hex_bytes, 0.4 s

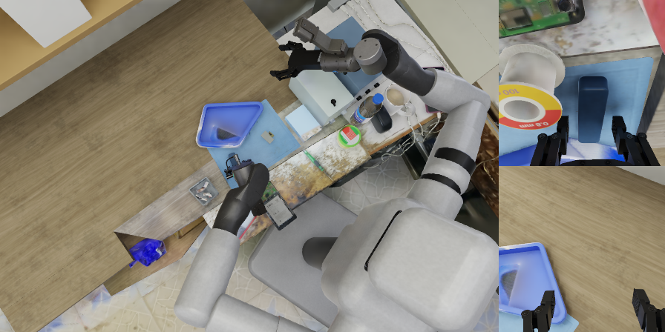R 90 948 474, -78 57 26, 32 0 95, 72. L -28 1169 219, -14 94 31, -92 0 -40, 42. Camera 1173, 1 98 19, 100 -1 0

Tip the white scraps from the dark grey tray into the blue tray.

8008008008008008000008589845487877236F5C59
